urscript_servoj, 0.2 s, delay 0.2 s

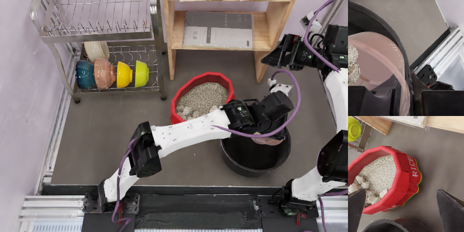R joints -9 90 86 -33 -44 7, 421 -245 276, 66 61 -43, 36 -77 -53, 85. L joints -71 125 124 -39 -5 -44, 185 -257 214, 33 -70 -63, -51 -70 50, 6. Camera -160 36 950, 48 5 -88, 3 -100 -4
servoj([-0.1551, 1.5767, 1.5069, -0.5757, -0.7765, 0.1233]) # right
rq_move(0) # right
servoj([-1.2448, 2.1768, 2.1642, -0.6721, -0.0920, -0.7699]) # left
rq_move(237) # left

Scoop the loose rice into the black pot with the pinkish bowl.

servoj([-1.1738, 1.9797, 1.6011, 0.0967, 0.0916, -1.0927]) # left
rq_move(255) # left
